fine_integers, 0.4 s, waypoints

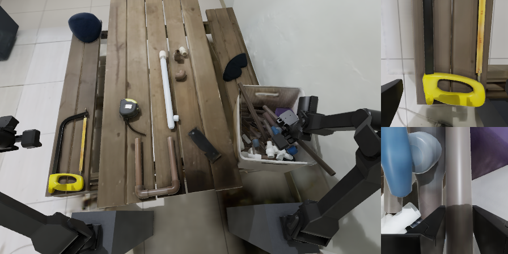R 336 -442 -73, 22 -29 -93, 40 -84 36, 16. L 309 614 -27, 10 -2 -99, 10 -99 3, 84. Camera 59 4 655, 41 -2 -91, -4 -100 0
33608,-44183,-7333,27142,6388,2154,1640,30916,61378,-2671,31084,1616,1539,8424

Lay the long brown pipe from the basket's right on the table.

32069,-41537,4436,27878,5271,4022,0,30922,61383,-2665,31081,1608,1537,8566
